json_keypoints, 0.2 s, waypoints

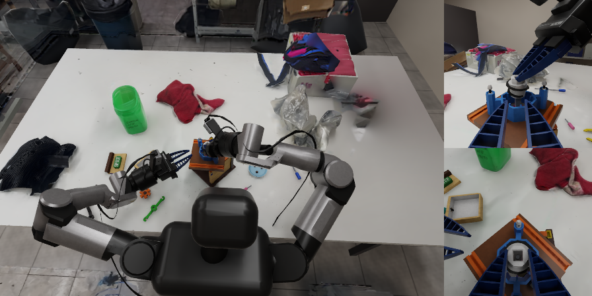R 435 53 218, 49 53 -69, 72 -69 -1, 26. L 393 133 200, 54 -84 9, -84 -54 5, 21. Camera -130 -32 1051, 55 3 -83, 5 -100 0
{"right": {"points": [375.7, -10.6, 300.7, 418.5, 68.6, 218.0, 451.6, 37.1, 217.6]}, "left": {"points": [328.8, 233.9, 189.4, 376.3, 122.4, 201.2, 410.6, 144.3, 199.3]}}

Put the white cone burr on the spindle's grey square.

{"right": {"points": [375.9, -10.5, 294.2, 428.0, 59.4, 211.1, 442.5, 45.6, 210.9]}, "left": {"points": [328.8, 233.8, 189.6, 376.1, 122.3, 201.3, 410.9, 144.5, 199.3]}}
